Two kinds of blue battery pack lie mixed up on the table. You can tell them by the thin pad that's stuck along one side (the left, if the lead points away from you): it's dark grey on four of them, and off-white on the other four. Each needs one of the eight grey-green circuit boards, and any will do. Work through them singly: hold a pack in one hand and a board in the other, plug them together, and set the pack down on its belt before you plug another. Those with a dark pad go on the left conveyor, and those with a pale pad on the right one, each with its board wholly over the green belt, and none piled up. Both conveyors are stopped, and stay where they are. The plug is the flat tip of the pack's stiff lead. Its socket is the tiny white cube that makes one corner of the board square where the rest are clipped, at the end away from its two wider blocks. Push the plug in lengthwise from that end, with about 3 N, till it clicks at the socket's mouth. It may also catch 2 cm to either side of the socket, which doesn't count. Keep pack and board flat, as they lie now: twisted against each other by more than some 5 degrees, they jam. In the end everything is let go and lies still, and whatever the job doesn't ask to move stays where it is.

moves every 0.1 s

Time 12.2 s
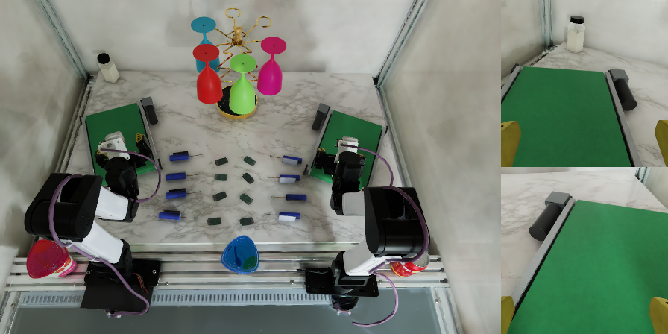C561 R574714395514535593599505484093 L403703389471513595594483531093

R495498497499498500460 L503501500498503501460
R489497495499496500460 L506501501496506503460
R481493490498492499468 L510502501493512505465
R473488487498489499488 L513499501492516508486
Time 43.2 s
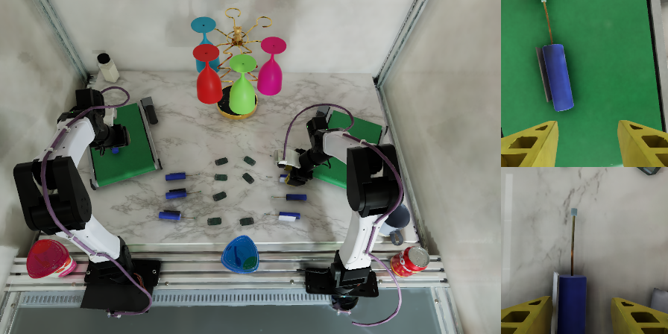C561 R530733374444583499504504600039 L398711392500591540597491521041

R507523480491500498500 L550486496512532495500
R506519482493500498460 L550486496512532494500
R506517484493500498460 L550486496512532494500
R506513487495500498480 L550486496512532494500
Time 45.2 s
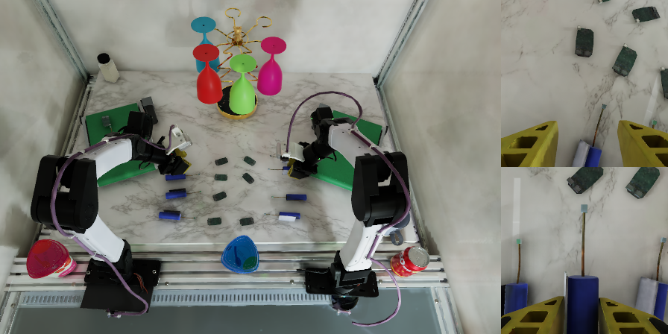C561 R531720372445583498504505600021 L456718382569570519542483411041

L546497489511532490500
L546493491512531490500
L535490495510524491500
L530493495508519491500
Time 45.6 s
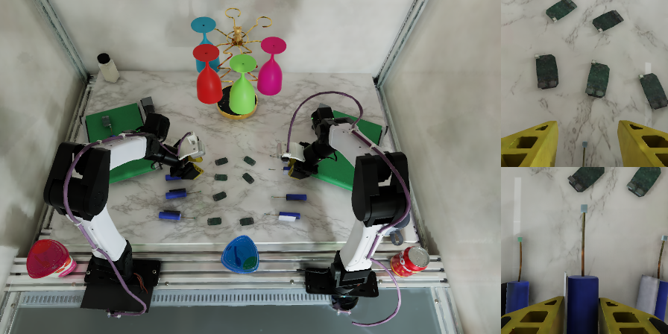C561 R531720372445583498504506600021 L466720380574567506519487403041

L525497495506514492500
L525500495505513493500
L524500495504511493500
L521499495504510494500
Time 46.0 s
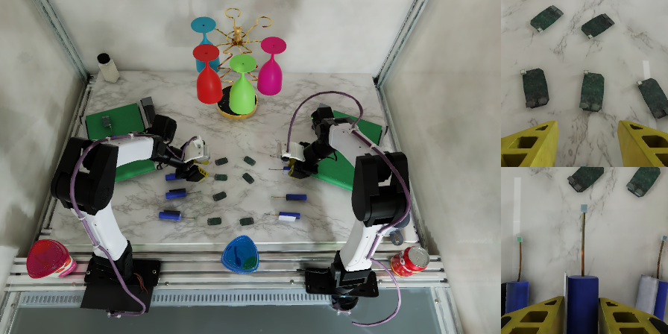C561 R531719372445583498504506600021 L471723379576565502510491401041

L519498496503509494500
L518498495503509494500
L517499494502508494500
L517498494502508494500
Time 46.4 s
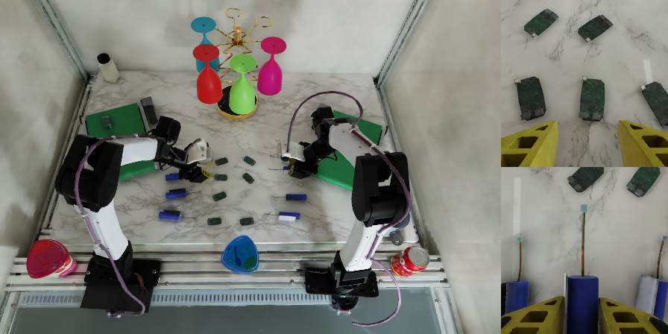C561 R531719372445583498504506600021 L474725379577564500506493400041

L516498494501508495500
L514497493500507495500
L512495494500506495500
L511493495501506495500
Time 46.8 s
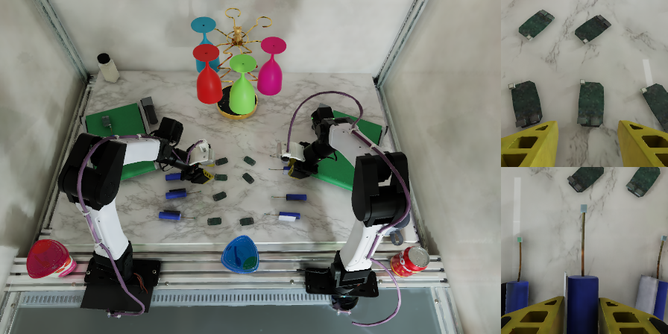C561 R531719372445583498504506600021 L475726379577564499505493400041

L511492495501506495500
L510493494500506495500
L510493494500505495500
L509493496500504496500
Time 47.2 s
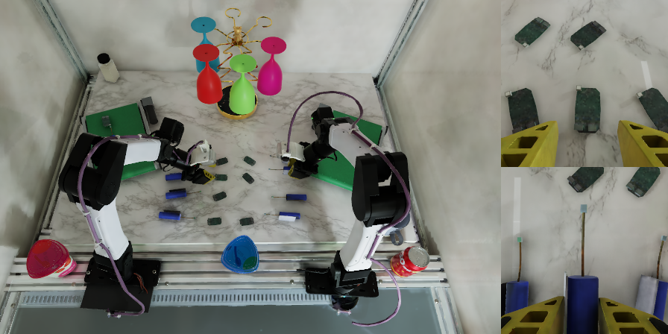C561 R531719372445583498504506600021 L477725378579562497502494400041

L506495498500503497500
L503496500
L501498500
hold
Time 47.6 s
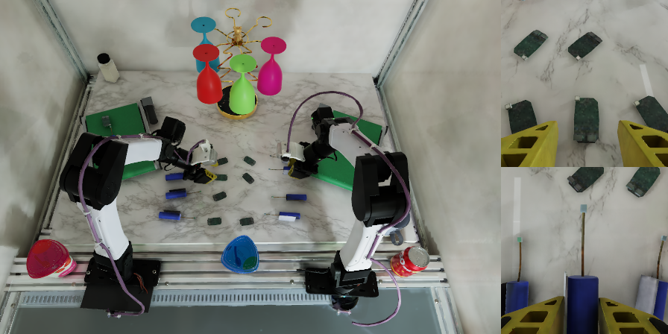C561 R531719372445583498504506600021 L478724378580560496499495400041

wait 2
L502507502500500501500
L505513504501501501500
L505519504
L505521504
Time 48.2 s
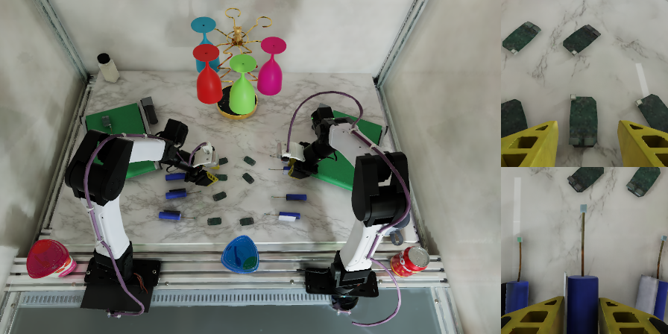C561 R531720372445583498504506600021 L479728377580560493498492400041

L503518505503501500500
L501517504
L498516500501500502500
L496516497499499503500
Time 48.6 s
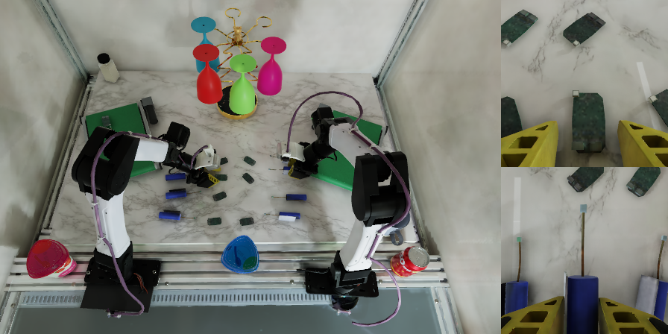C561 R531720372445583498504506600021 L480732378580560493497492400041

L494518494498499504500
L493522492496498506500
L491526490495498507500
L489530488493497509500
